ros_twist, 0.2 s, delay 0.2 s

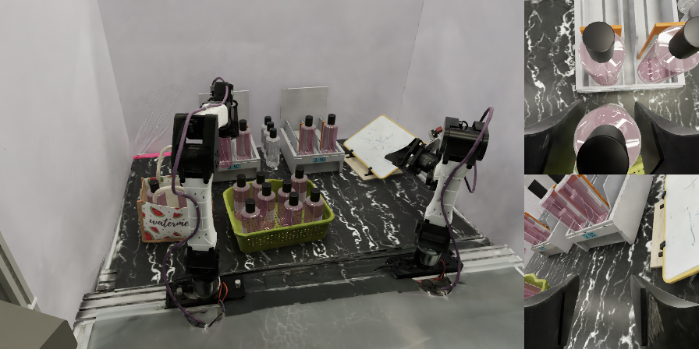R 343 -353 150, 92 39 -1, 30 -73 -62, 55. L 471 219 219, 84 0 -55, -1 -100 0, 50. Camera -653 264 776, 83 -14 -54, -16 -99 0

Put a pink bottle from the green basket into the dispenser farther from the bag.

right_twist: {linear: {x: -0.056, y: 0.123, z: 0.038}, angular: {x: -0.32, y: -0.05, z: 0.36}}
right_gripper: {position: 0.060}
left_twist: {linear: {x: 0.057, y: 0.014, z: -0.005}, angular: {x: -0.01, y: -0.02, z: 0.06}}
left_gripper: {position: 0.008}
